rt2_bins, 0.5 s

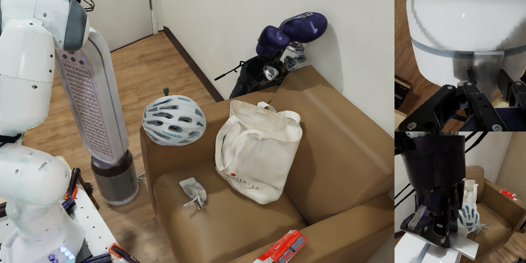R 367 582 371, -17 -7 -98, 42 -91 -1, 33. Camera 35 -584 1050, 42 54 -73, 79 -61 0

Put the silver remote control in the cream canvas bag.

0 130 125 154 128 128 128 201
